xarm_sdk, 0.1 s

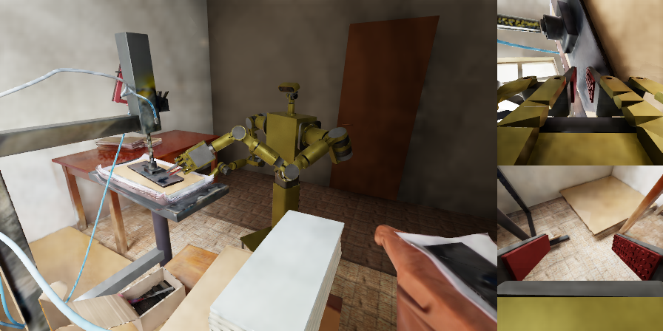R 572 -424 -103, 75 -1 -66, -1 -100 0, 83. L 815 166 378, 81 -33 -48, -45 17 -88, 14. Base. Camera 1038 1199 774, -49 -80 -34, -86 52 0
right.set_servo_cartesian([571.7, -423.8, -102.6, 179.6, -48.7, -0.3])
right.set_gripper_position(850)
left.set_servo_cartesian([815.0, 166.2, 378.3, -118.7, -0.6, -111.9])
left.set_gripper_position(144)
base.move(0.0, 0.0, 0.0)

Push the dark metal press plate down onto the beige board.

right.set_servo_cartesian([571.8, -423.8, -102.5, 179.6, -48.7, -0.3])
left.set_servo_cartesian([814.8, 167.8, 383.8, -118.8, -0.4, -111.8])
left.set_gripper_position(221)
